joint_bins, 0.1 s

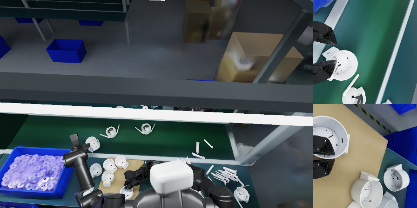R joints -41 -3 83 -90 -13 45 35, 216 263 66, -21 63 -75, 96 27 -4, 6. L joints -18 30 27 -89 11 75 -16, 510 599 154, 62 18 -76, 33 -94 4, 32. Camera -71 73 1383, 63 -4 -77, -3 -100 2

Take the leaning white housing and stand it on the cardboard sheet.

128 128 128 129 128 127 128 0 128 128 128 128 128 128 128 89
